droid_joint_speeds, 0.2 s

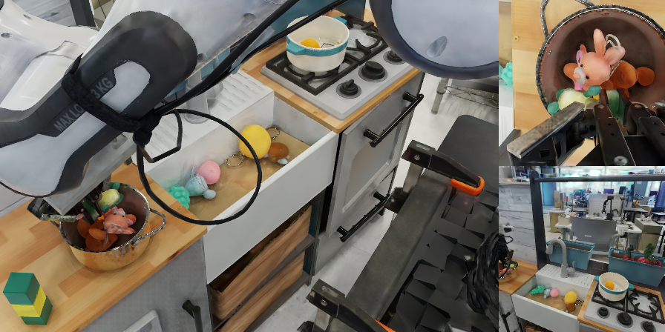R joints 15 75 1 -58 -11 129 24, 712 173 220, -3 -15 -99, 2 99 -15, 13. Camera 240 422 823, 41 -55 -72, -80 -60 0

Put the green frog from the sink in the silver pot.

[0.00, -0.01, 0.00, -0.01, 0.00, 0.00, 0.01, 1.00]
